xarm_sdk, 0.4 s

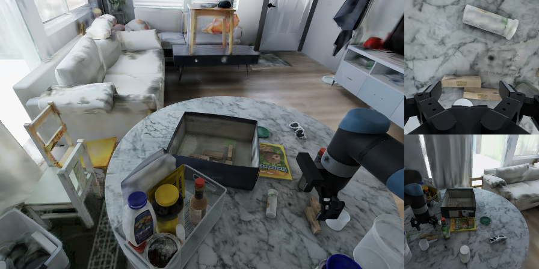R 411 -49 73, -1 0 -100, 75 -66 -1, 85. Camera 376 437 585, 57 -54 -62, -66 -75 4
arm.set_servo_cartesian([410.7, -48.9, 72.5, -179.6, 0.1, 48.4])
arm.set_gripper_position(847)

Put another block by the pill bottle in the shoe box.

arm.set_servo_cartesian([389.7, -46.7, 62.0, -179.8, 0.1, 48.4])
arm.set_gripper_position(846)
